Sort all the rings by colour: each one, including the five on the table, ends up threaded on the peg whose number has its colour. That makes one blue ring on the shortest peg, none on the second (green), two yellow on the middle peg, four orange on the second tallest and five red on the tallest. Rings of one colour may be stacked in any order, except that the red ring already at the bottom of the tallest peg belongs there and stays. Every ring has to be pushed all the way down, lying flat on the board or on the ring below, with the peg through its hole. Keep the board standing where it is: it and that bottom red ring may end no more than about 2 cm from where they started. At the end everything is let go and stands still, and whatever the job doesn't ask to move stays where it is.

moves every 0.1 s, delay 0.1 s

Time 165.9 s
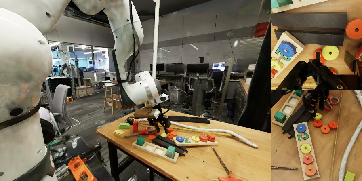C512 R535594398533594496432526568048e470444351

R506510502
R506509502
R506509502
R506509502
R505508502
R504507502
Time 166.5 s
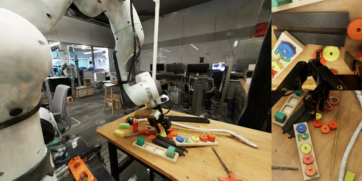C512 R536596398533594496432527568048e470445352

R502504502
R500502502
R499500502
R497499501
R497499501
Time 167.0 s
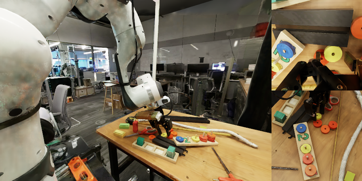C512 R537598398533594496432527568048e471447354

R497499500
R498498500
R499498499
R499498499
R499498499
R499498499
R499498499
R499498499
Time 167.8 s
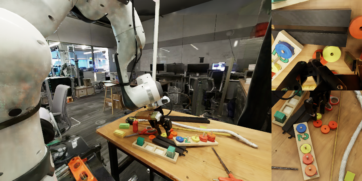C512 R537598399533594496432527568048e472447353

R499498499
R499498499
R499498499
R499499499
R499499498
R499500498
R499500498
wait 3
